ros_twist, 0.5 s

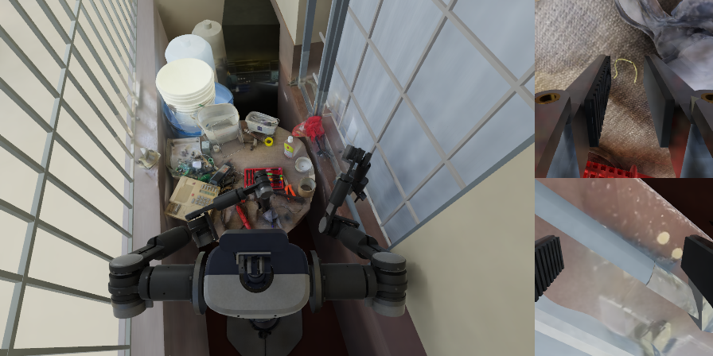R 462 -428 115, 2 -3 -100, 68 74 -1, 74. L 439 -1 25, 0 0 -100, -75 -66 0, 23. Camera -151 -33 1369, 50 0 -87, -1 -100 -1

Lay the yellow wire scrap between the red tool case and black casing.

right_twist: {linear: {x: 0.000, y: 0.000, z: 0.000}, angular: {x: 0.00, y: 0.00, z: 0.00}}
right_gripper: {position: 0.074}
left_twist: {linear: {x: 0.000, y: 0.002, z: -0.007}, angular: {x: 0.00, y: 0.00, z: 0.00}}
left_gripper: {position: 0.025}
